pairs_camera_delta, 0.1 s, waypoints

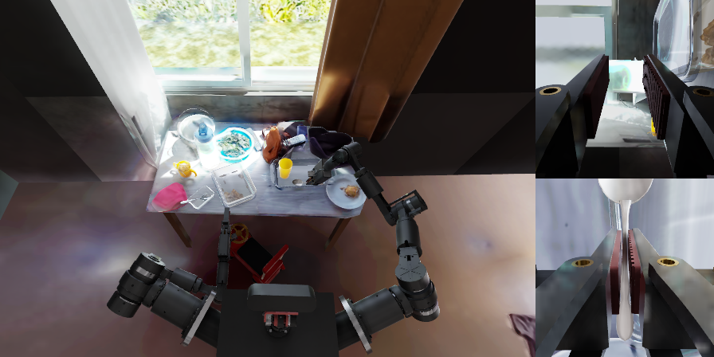R 221 21 1524, -25 32 91, 1 -94 34, 5. L -190 160 1331, 0 -85 53, -2 53 85, 26. Camera 1381, 2 -53 -85

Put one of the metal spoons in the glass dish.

R: position x=-1 y=-27 z=+21 rotation rx=+4.4 ry=-0.7 rz=-3.4 grip=-5 | L: position x=+1 y=+0 z=+0 rotation rx=-0.1 ry=+0.5 rz=+0.5 grip=+2
